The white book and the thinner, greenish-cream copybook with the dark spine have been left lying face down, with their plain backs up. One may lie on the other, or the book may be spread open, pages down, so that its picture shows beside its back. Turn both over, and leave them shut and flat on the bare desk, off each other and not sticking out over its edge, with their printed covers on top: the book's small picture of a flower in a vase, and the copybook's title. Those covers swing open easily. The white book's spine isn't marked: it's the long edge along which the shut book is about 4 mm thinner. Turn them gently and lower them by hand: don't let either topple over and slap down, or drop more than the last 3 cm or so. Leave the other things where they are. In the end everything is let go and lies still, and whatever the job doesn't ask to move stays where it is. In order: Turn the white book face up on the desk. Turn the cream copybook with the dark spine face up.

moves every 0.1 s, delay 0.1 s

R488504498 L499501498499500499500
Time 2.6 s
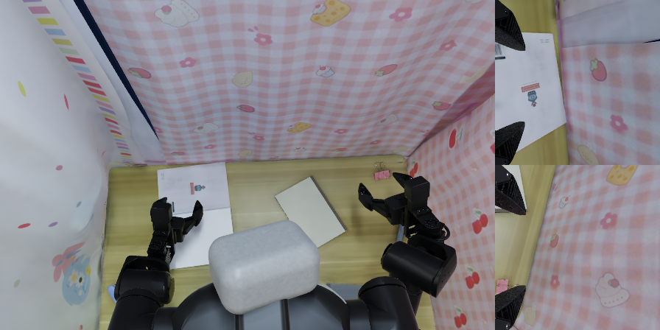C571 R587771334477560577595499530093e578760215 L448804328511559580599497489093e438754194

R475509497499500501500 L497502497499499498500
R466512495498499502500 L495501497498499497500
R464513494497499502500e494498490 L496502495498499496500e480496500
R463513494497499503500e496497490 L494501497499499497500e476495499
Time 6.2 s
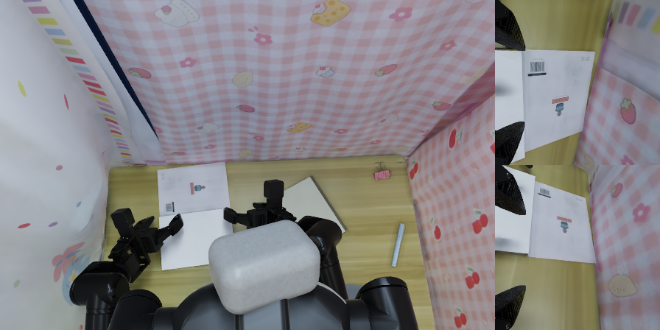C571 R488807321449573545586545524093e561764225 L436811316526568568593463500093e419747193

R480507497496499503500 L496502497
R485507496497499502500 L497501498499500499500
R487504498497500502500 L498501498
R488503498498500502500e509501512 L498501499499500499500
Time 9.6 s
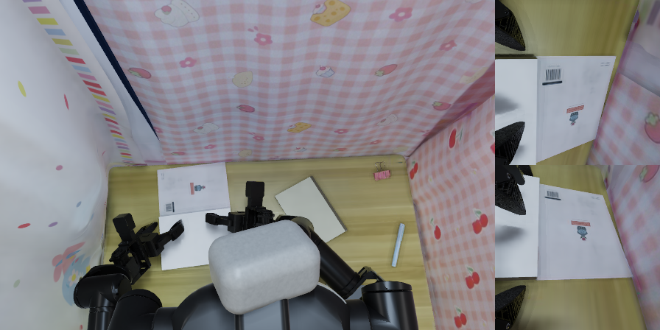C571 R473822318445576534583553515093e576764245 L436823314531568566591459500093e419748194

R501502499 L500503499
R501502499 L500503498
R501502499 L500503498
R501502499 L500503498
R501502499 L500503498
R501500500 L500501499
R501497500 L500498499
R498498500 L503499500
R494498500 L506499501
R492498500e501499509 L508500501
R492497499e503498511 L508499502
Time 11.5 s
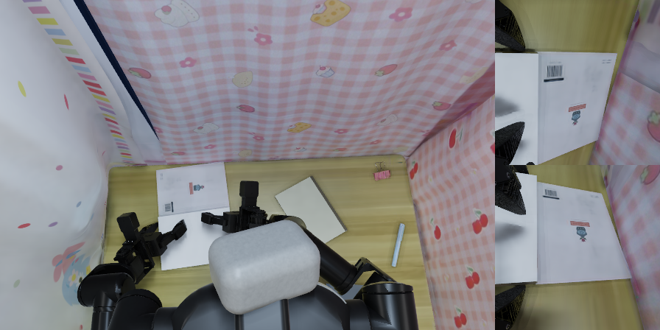C571 R471821318449578535586550514093e576763250 L437823314528570565592462502093e420748194

R487479494500498504500 L513484502502502497500
R488488494499498504500 L514492500501502496500e497498499
R489491494499498503500 L515496500500502496500
R489491494499499503500 L515496500500502497500
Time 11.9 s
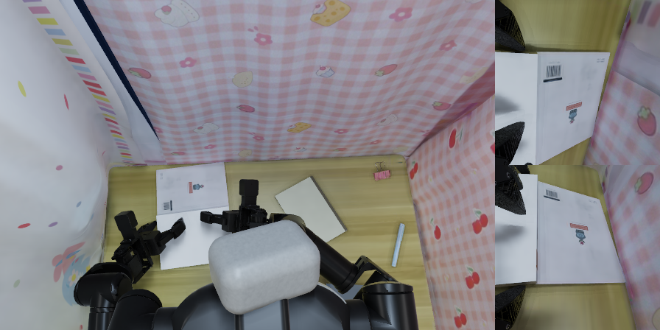C571 R471817318448578535585550514093e576763250 L437818314527570566592462502093e419748194

R488492494500499504500 L514497500500502497500
R488491494500498504500 L514497500501502497500
R488492493499498503500 L514496500501502496500
R489492493499498503500 L515497500500502496500
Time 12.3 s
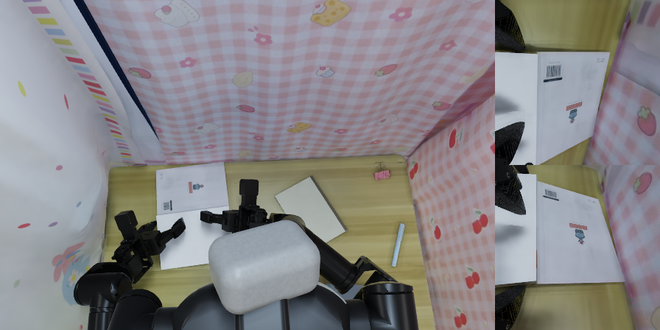C571 R471817318448578536585550514093e576763250 L437818314527570566593462502093e419748194

R488492493499498504500 L514497500500502497500
R488492494499498504500 L514497500501502497500
R488492494499498504500 L515496500501502496500
R489492494500498503500 L515497500500502496500
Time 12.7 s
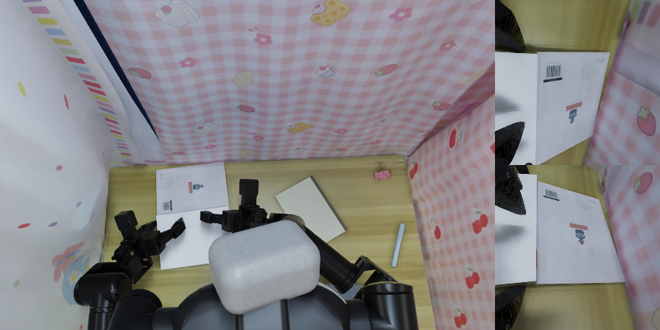C571 R471817318448578535585550514093e576763250 L437818314527570566593462502093e419748194

R489492494500498503500 L515497500500502496500
R489492493499498503500 L515496500500502497500
R488492493499498504500 L514496500500502497500
R487476494500498504500 L516480500501502496500
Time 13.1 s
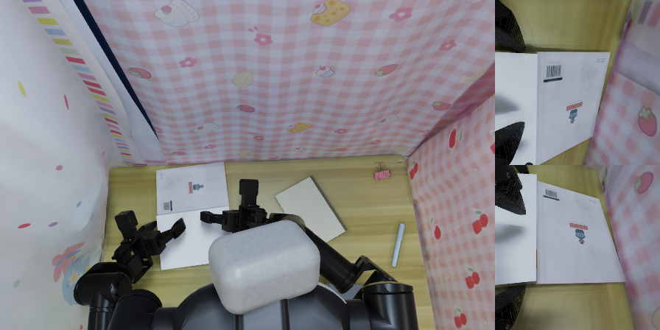C571 R471817318449578535585550514093e576763250 L437818314527571566593462503093e419748194

R487460494500498503500 L517465501501502496500
R487448495500498504500 L516454502501502497500
R486444495500498505500 L514449502501502497500
R487445495500498505500 L513447504510502498500
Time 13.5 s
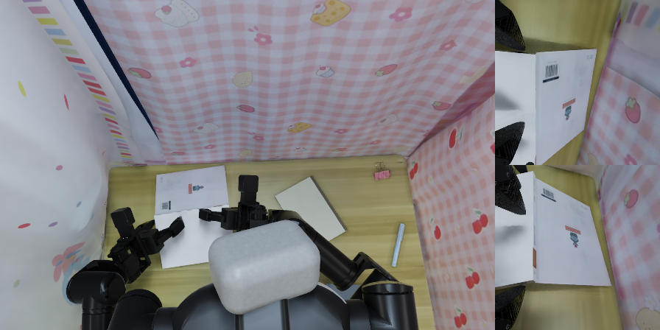C571 R472808318450579535586549513093e576763251 L438809313527572564593462504093e419747193

R486446495500498505500e497497516 L513448504519503499500
R488453495500498505500e499496518 L516459495519503499500
R489458494501497504500 L517465493518503499500
R489469499500496503500 L517475498517502499500e509474473
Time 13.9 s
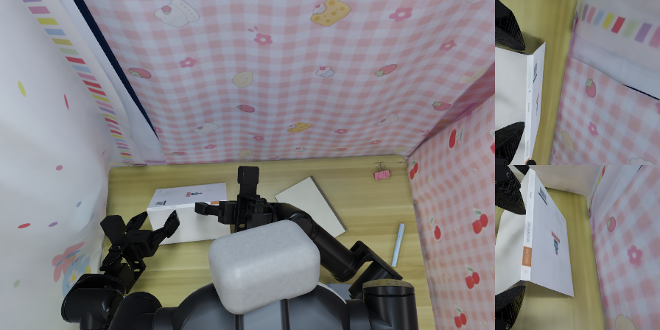C571 R471788318449578535586550513093e575761258 L437788315525554580594465494093e423740182

R487475506500496504500 L514484504517501499500e505482484
R486482517509495505500e508491523 L514494511509501498500
R484485522516494506500e515490519 L512499519501499496500
R483491522518492506500 L511493531501498497500
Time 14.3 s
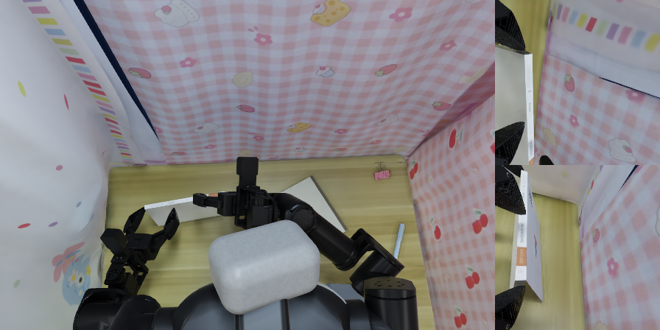C571 R470782326446574540584550520093e577759264 L436783318521540589595469491093e425736178

R482494523517491506500 L509493535502497497500e488523528
R484496520517491506500 L511493533503498497500e489519526
R484495517517492506500 L511495529504499498500
R486498505516493506500 L513496519511500500500
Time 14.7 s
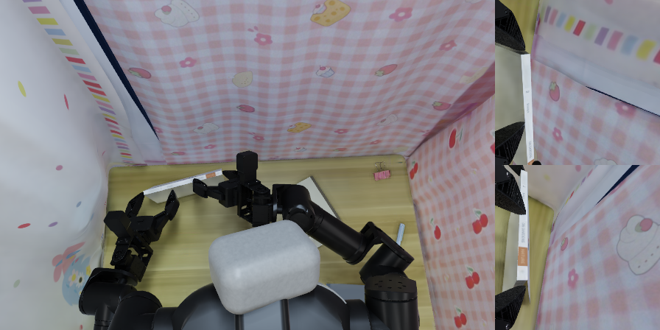C571 R467781340439558555579545540093e582756267 L434783331514539591595469499093e423744186

R487500496516494507500 L514498510517501502500
R492507481516495507500 L518507494517502501500e513499492
R494509470516495506500 L519511485517503501500e509498493
R497511459515495506500 L521514474516504503500
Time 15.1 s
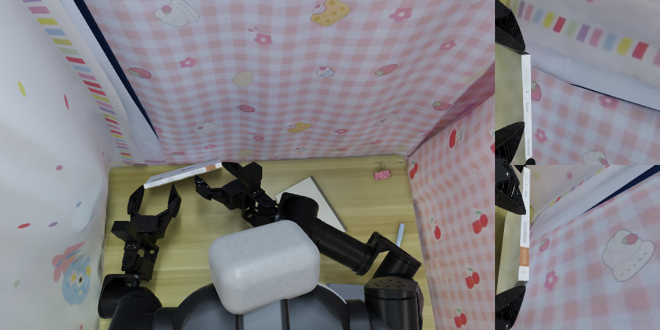C571 R467780343434536566575536555093e587757261 L435781333510516598597475494093e428746187

R498510454514496506500e510507458 L522513469516503504500
R499512450511496505500e506506459 L522514466513502503500e511503500
R500512451509496505500 L522514467511502502500e501503503
R498509464506496503500 L521510478507504502500
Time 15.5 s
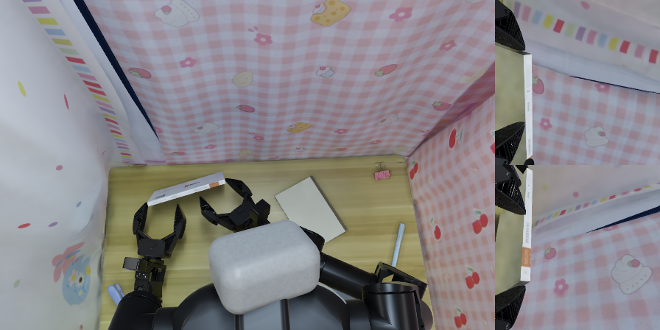C571 R470784330432516571573527563093e592759246 L437785320510493599598482489093e434747185

R498510465501497502500 L522511478501504501500
R499505461501497502500 L523508473500503500500e494492493
R498506466500497501500 L521508478499503500500e488493496
R498509468496497501500 L522512478496505499500
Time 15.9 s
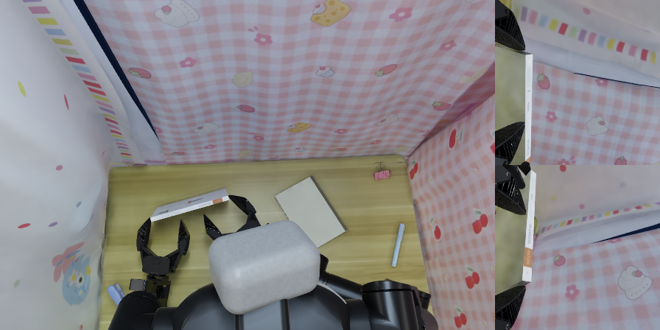C571 R472787319431512571572524565093e594758240 L439788311508489599598484490093e433746184

R499512463493497500500 L524516472493504498500
R497509470494497500500e504498482 L521513478494503498500
R496511471491497499500e503498483 L520515481490503496500e484482489
R498515469487498498500 L521519479484504495500e476475486
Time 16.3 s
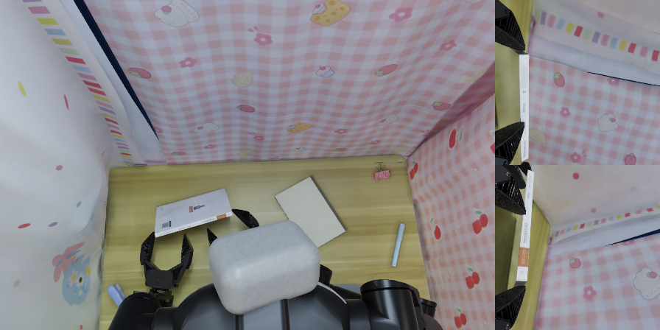C571 R474793309431519570572528564093e597757234 L441794301508498600598481492093e431740179

R498520471485498498500 L524525478481505494500
R496521475485498498500 L521525482482504493500
R493522480485498498500 L519526488483504493500
R492523484485498499500 L518528492483504493500
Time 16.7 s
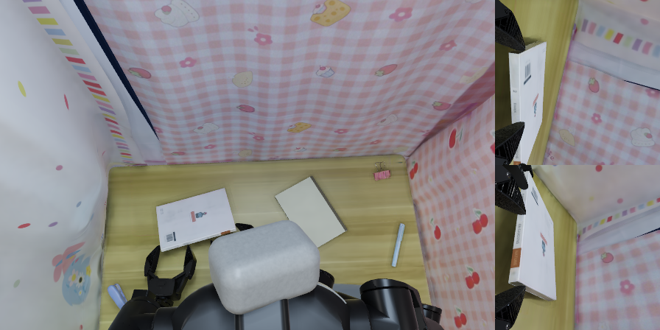C571 R476804302433535565574535557093e599756231 L443804294509522597596473497093e423732175

R490519489488498500500 L517524496485503493500
R488517491490498500500 L516520499488503494500
R487511491492498501500e489505495 L514514501492504496500
R487506492494498502500e490504494 L514510503496504497500
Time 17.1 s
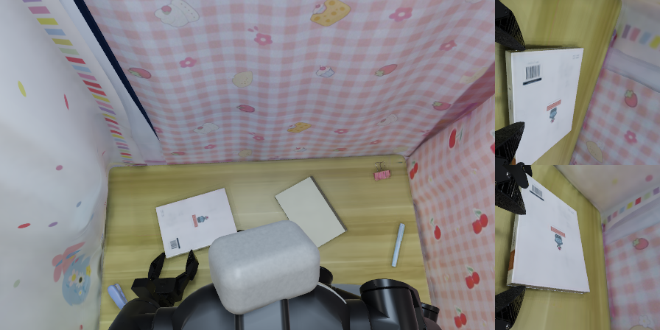C571 R478816299435550558576541550093e597757231 L445817291511544589594466505093e417729176

R494503495496498503500 L508505502499503497500
R501502497498497504500 L503503500500502498500
R504495500499498503500 L499496500
R507490503 L495490500
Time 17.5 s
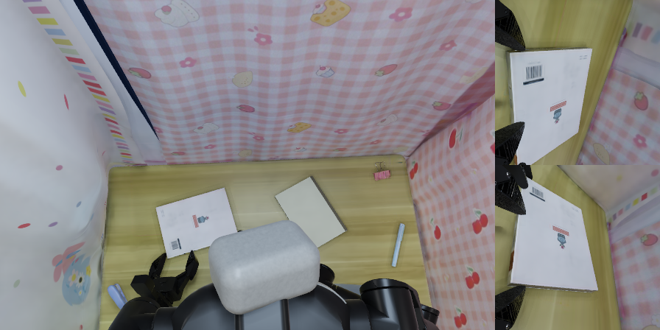C571 R478820299433552554575545550093e597757231 L445821291514547587593464504093e415729177

R505478510 L491479505
R503469514 L491471510
R499461522 L494464518
R499460526e501500510 L498462523
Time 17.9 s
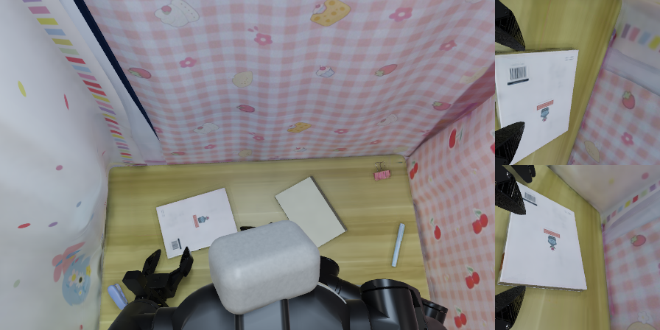C571 R480811302433553553574545549093e600755233 L442812293515547587593464504093e411724177

R499473519e498501504 L501476515e495494500
R499488509 L501491505e502499498
hold
hold
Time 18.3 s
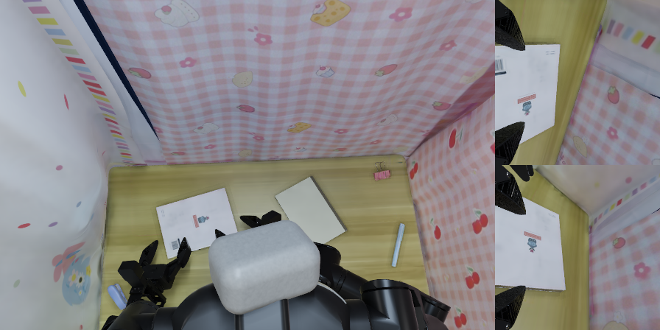C571 R480803308433552553574545550093e600755235 L441804298515547587593464503093e407721178

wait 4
R504499504498504501500 L506499503500503500500
R508498509495507502500 L511499505499505501500
R514498514492511504500 L518497510499507501500
R519497519491514505500 L524497513499508501500
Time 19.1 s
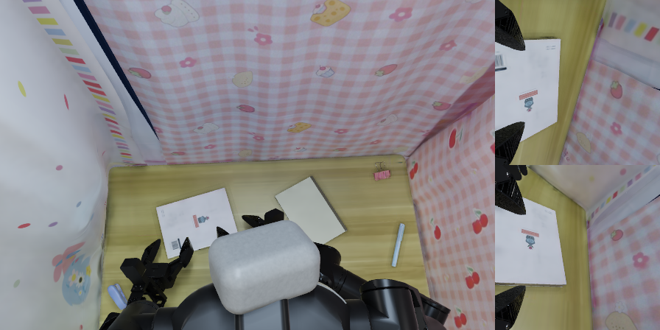C571 R481803309435553555576548544093e600755234 L444804298518548586593464500093e406721179

R521499520490516505500 L526497514499509501500
R521498521490516505500 L527496514499510502500
R521498520490515505500 L527496514499510502500
R522498521490515505500 L528496515499510501500
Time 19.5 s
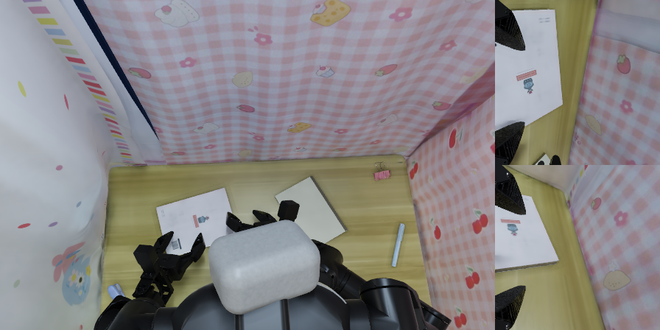C571 R491803318445557561579560516093e598756229 L455804303529551581594467488093e401726186

R523498520490516505500e489504488 L529497515498510501500
R523498520490516505500e487505488 L530496516498510501500
R524498519489516505500 L531496517499510501500e499521523
R526498520490515505500 L532496517499510502500e501523525
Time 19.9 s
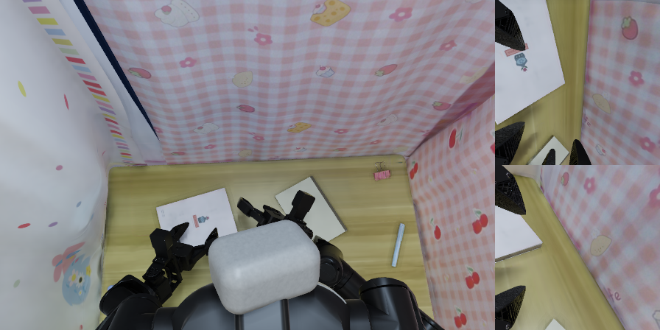C571 R501802326454563563574566488093e595757226 L467804308539555574591468475093e398732195

R526498519490515505500 L533496517499510502500
R528500518490516505500 L534496518499511501500
R516499511495509503500 L521497512500507500500
R517500508495508502500 L520498513500506501500
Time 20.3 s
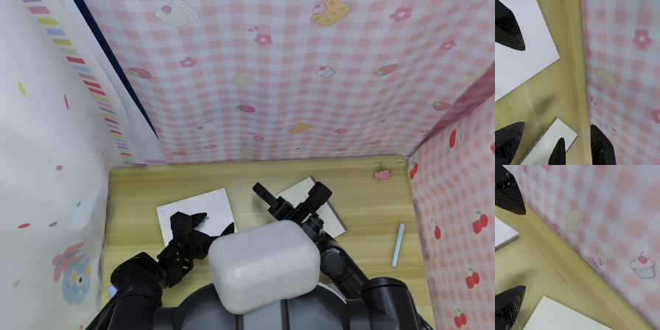C571 R511802332462569562564568464093e591758225 L480803313548558566588470463093e399741206

R523502509492512504500 L529502513498509502500
R519500509494510503500e491503495 L524498513499507501500
R519501506494509503500e492502495 L523499514499507501500
R524502506493511504500 L529503514498509501500
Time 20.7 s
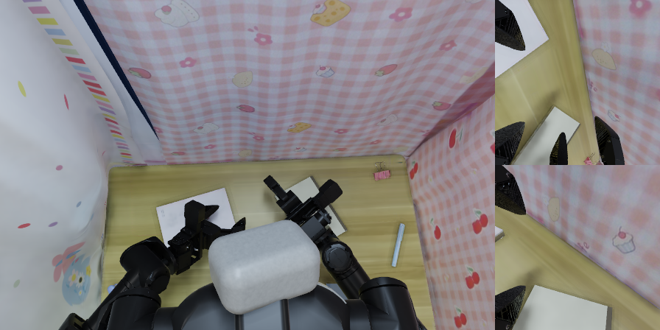C571 R519803335468573560555566449093e589759224 L490804317553561559584471454093e402747216

R524502506494510503500 L527499515499508500500
R523502503494509503500 L528500514499508501500
R526503501493510503500 L532503515499509501500
R528504501493510503500 L535502516499510501500
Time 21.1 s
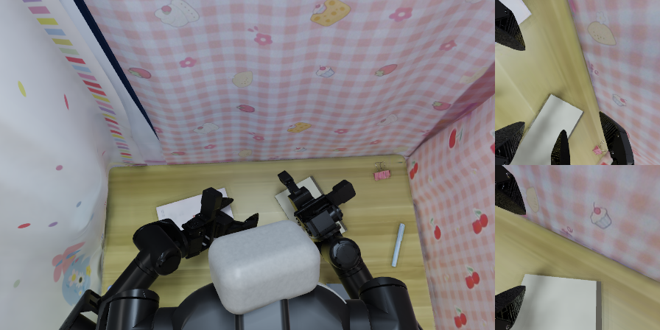C571 R529804336472577557543563436093e588759222 L501805322559563551578471445093e408754229

R528505498494509503500 L533504516498510502500
R529506495495509502500 L533504517499509501500
R530506493494509502500 L533504517499509501500e526507536
R519504495496506502500 L522504509499506501500e519504524
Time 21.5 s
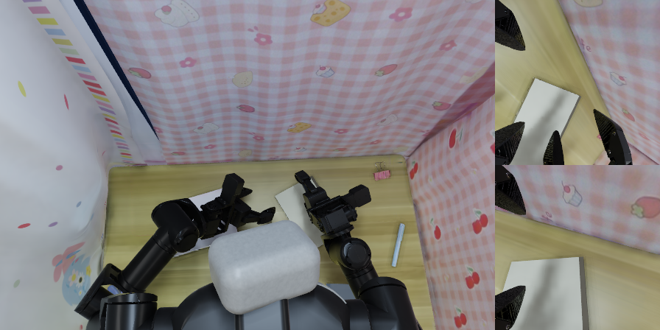C571 R540806334476581553531559425093e588758219 L515807327564565540570471435093e417758244

R520504494497505501500 L523503511499506501500
R525507489496506502500e511492489 L528508512498508502500
R531508487496507501500 L534506516499509502500
R520505491497504500500 L522504510499506501500
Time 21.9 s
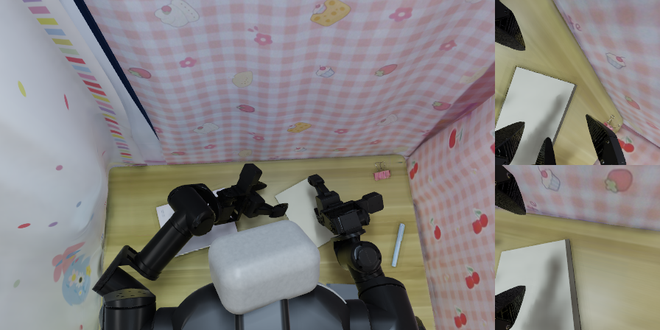C571 R549809331478583551523555420093e591756215 L526810331567567532564470429093e425758256

R519506490498503501500 L522505510499506501500
R525507486497504501500 L527509512498507502500
R531510481496504500500 L533508514499508502500
R521506488498503501500 L522505510499506501500
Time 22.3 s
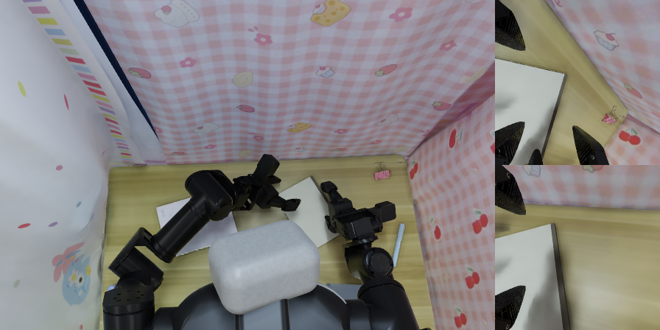C571 R558812325479585548517552416093e594752210 L537812335568569523557470424093e434756267

R521507487 L521506510499505501500
R522507485499502500500 L523508512499506502500
R524508484498502499500 L524506510499506502500
R518506487498501500500 L518505510500504502500
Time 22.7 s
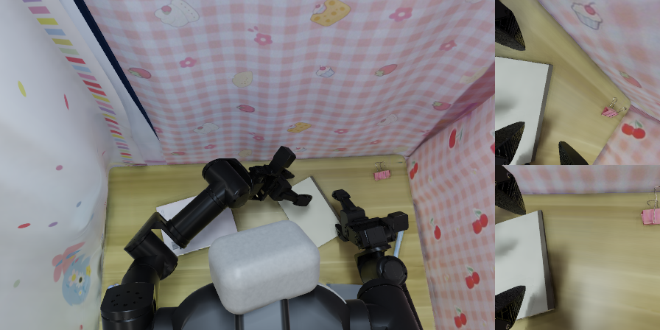C571 R567814319480586548514551415093e597748204 L547815339569570516550469419093e443752276

R515505490e501494491 L514505507500503501500e511487518
R512505492e499495492 L511504506500503501500e507487517
R510504494500502500500 L506504506500503502500
R508503495 L507502504
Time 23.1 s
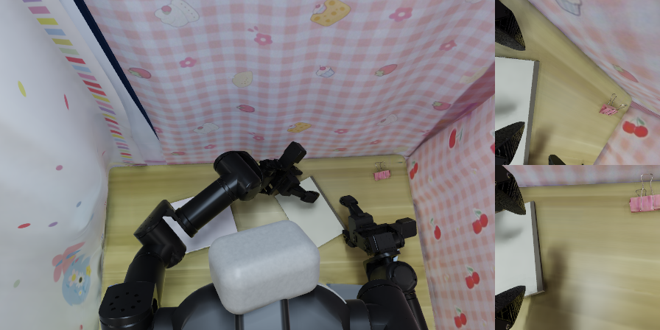C571 R572816316480586547513550414093e598745200 L552817341569572512547469417093e448748282

R506502495 L506502504
R505502496 L505502503500501500500
R505502496 L505502503e503491509
R505502497 L504502504500501501500e503490510
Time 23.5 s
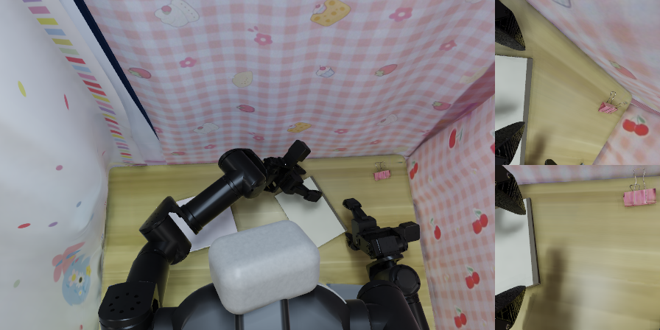C571 R574817314481586547512550414093e598744198 L555817341569571510545468417093e452746284

R505502497 L501503505
R504502498 L502501503500501500500
R502501499 L501500502
L499501502
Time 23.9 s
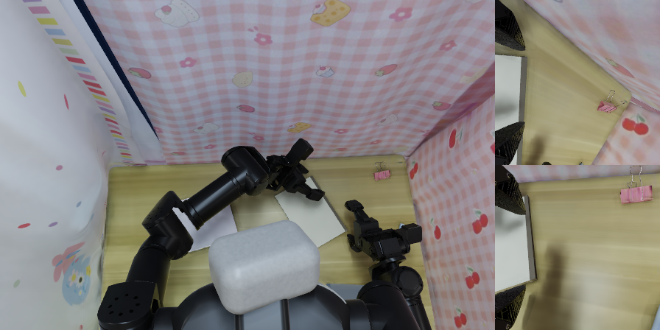C571 R575817313481586547512550414093e598743198 L557818342569572509544468416093e453743287

hold
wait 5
R497505500 L499505499501501501500
R495509501500501501500 L499509497501502502500
R494510501 L499511495
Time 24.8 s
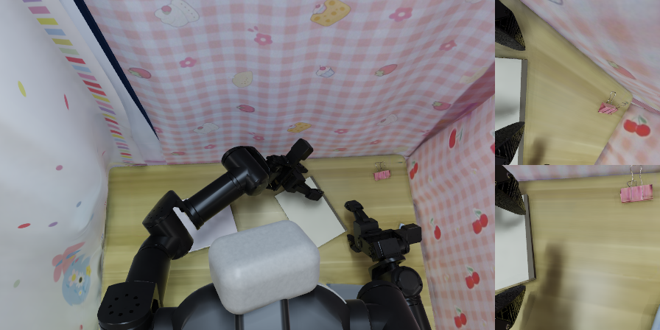C571 R575819313481586547512550414093e598743198 L556819343568572510544470415093e453743287

R497506502 L499507497499501501500
R498505501 L499506498
R499506501 L500506499
R499506500 L500506499e499496504
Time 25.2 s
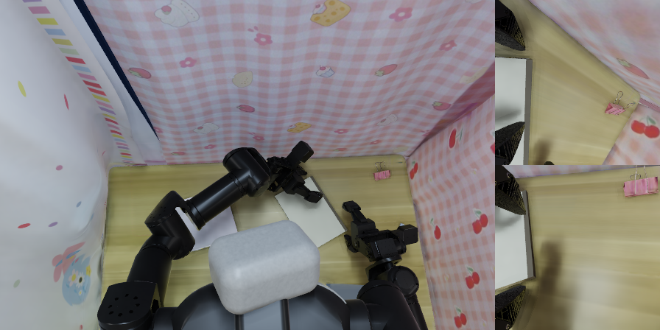C571 R574821313480586547511550414093e597744198 L556822342568573508543470415093e454743287

R499504501 L500504499e498495505
R499504501 L497505501
R499504501 L498505501
R499504500 L499505499
